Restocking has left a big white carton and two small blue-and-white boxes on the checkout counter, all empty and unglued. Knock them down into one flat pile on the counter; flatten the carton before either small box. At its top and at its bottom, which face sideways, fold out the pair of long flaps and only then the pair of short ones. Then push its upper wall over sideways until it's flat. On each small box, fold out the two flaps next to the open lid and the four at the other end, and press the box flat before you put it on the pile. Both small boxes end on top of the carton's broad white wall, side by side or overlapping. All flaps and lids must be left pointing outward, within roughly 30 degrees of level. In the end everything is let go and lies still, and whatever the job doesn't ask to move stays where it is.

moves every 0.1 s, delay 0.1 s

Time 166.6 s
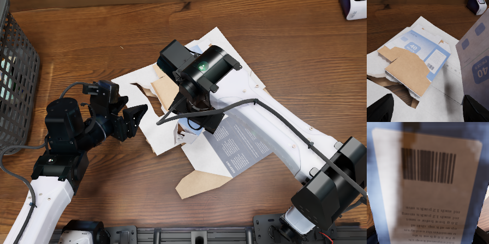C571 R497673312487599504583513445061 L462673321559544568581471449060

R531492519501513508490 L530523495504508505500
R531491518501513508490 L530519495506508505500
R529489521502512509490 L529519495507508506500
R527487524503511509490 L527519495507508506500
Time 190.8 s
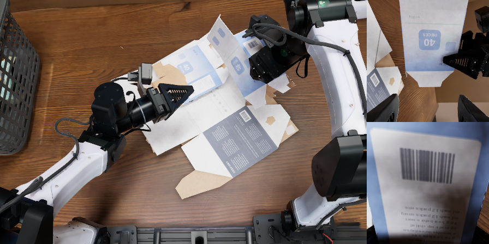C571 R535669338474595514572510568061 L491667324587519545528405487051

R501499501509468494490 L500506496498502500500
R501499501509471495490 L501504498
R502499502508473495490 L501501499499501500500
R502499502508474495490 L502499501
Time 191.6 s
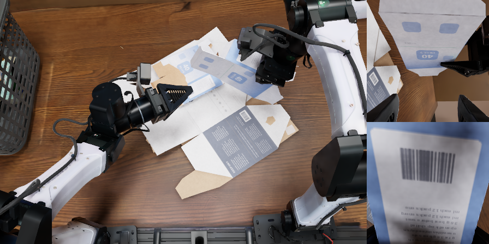C571 R535669338473595514522492597061 L491667324587519545528405487051

R501499502521429488490 L501498501
R501499502515446491490 L501498502
R501499503510466494490 L501498501
R501499503506483497490 L502498501
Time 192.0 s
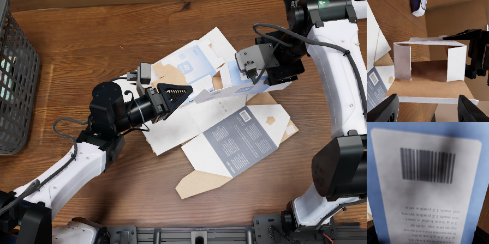C571 R535669338473595514466477591061 L491666324587519545528405487051

R501499503503491498490
R501499503502495499490
R501499503501497499490 L500502499
R501498503 L500502499
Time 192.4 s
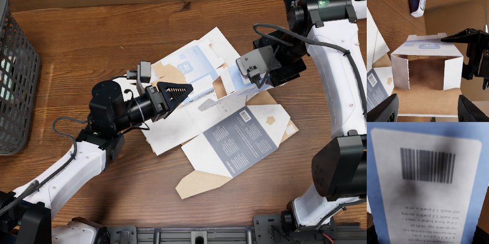C571 R535669338473595514461476589061 L491666325587519545528405487051

R501499503 L500502499
L500502500
L500502500
L500502500
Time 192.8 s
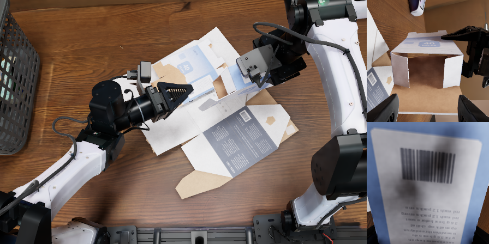C571 R535669339473595515460475588061 L491666324588519544527405487051

L500502500
L500502500
L500502500
hold
L506513496500503496500
L512523493500505491500
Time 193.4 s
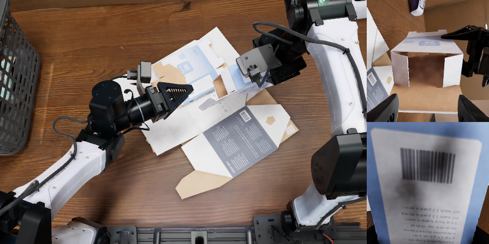C571 R535669339473595515460475588061 L492664326589513544523405480051

L515526491498506488500
L517528488494507488500
L518508495499506485500
L518495502502504483500
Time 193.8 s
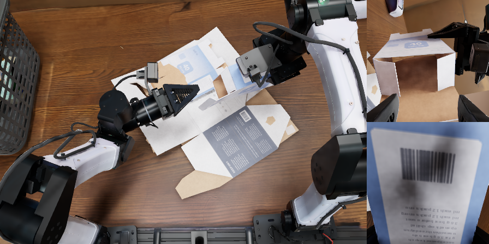C571 R535669339473595515460475588061 L497666325592496539508405471051

L524501508497502490500
L529504513493501496500
L522499511496499498500
L518498512498497499500
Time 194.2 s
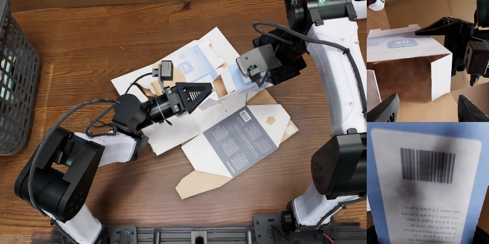C571 R535669339474595515460475588061 L506666327593490534499404473051

L517500512498496500500
L517500512499497500500
L513499509500497500500
L510499508500497500500
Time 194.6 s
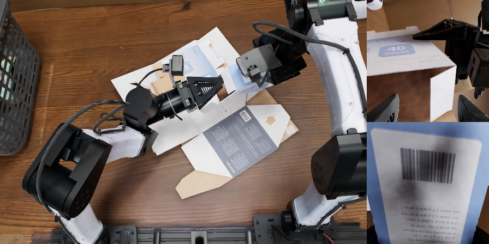C571 R536669339474595515460475588061 L511665329593490535499403475051

L505491505502497499500
L502484502504497498500
L500486502504497498500
L499487501504498498500
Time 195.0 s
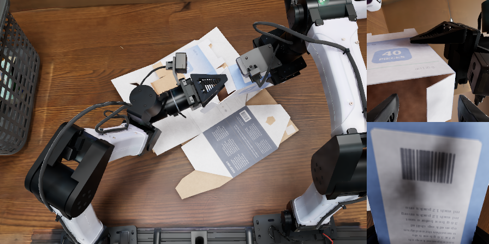C571 R536669339474595515460475588061 L512664330593490536499403475051

L499487501504498498500
L499488501504498498500
L499488501504498498500
L499488501503498498500
L499489500503498499500
L500490500503498499500
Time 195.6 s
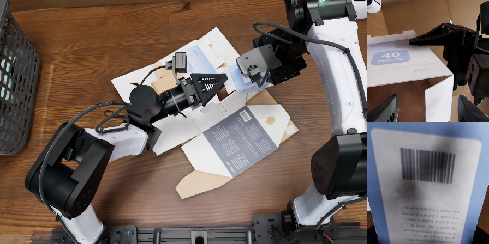C571 R536669339474595515460475588061 L512663330592489537499404474051

L500492499
L500497500
hold
hold
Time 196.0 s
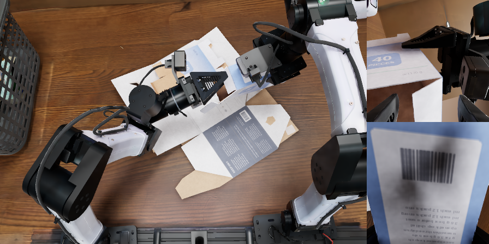C571 R536669339474595515460475588061 L512661330592488537498404472051

L502494498
L503489497
L501486496
L499486496499500502500
